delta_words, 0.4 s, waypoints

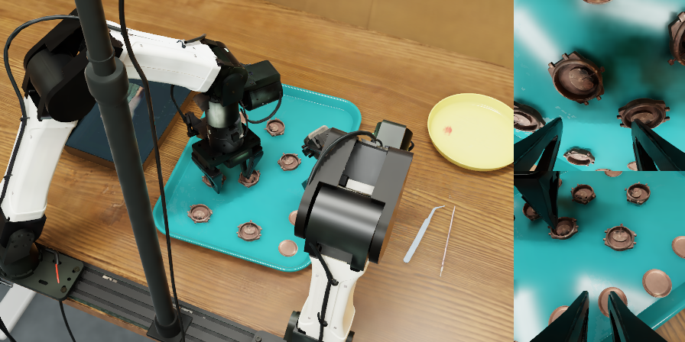R 93 946 663, -49 70 52, 76 6 64, 14. L -47 967 689, 6 98 -18, 82 6 57, 58. Camera 999, 0 81 59, 100 0 0

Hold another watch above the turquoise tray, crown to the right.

R left 15 up 16 away 7 tipaway 8 ccw 6 tipleft 5 close 1 L left 38 up 16 near 36 tipnear 3 cw 23 tipright 4 open 1
